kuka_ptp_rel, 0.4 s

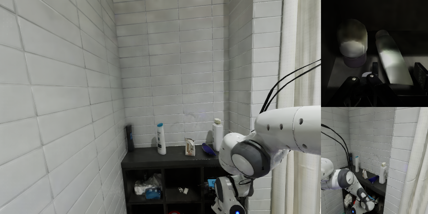R joints -5 100 -16 -61 -151 139 4, 669 -259 14, 78 -48 -41, -52 -85 0, 58. Camera 80 420 740, 89 -44 -13, -45 -89 -7

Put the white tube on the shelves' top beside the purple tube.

PTP_REL {A1 0.08, A2 -0.25, A3 0.05, A4 -0.23, A5 0.58, A6 0.16, A7 -0.17}
GRIP(14.0)
